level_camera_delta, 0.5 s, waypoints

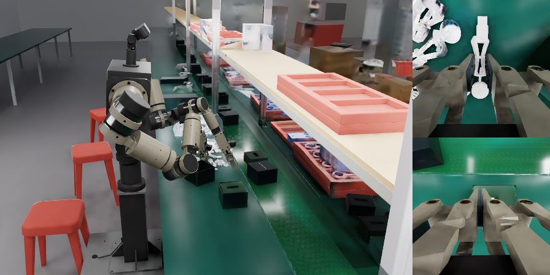R 121 701 1563, 43 90 6, 14 0 -99, 0. L 0 840 1873, 21 98 -4, -21 0 -98, 14. Camera 858, 0 34 94, 100 0 0

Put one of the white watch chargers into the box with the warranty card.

R500500500500500500501 L500468500500500500497
